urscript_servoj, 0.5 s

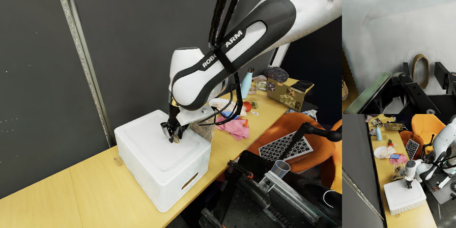R joints -5 17 8 -124 2 143 16, 567 39 169, 2 7 -100, 26 96 7, 42. Camera 302 377 586, 54 -62 -57, -75 -66 2
servoj([-0.0913, 0.2998, 0.1368, -2.1729, 0.0312, 2.5017, 0.2832])
rq_move(134)

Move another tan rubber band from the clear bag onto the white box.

servoj([-0.1349, 0.1724, 0.1090, -2.1395, 0.0368, 2.3572, 0.0870])
rq_move(133)
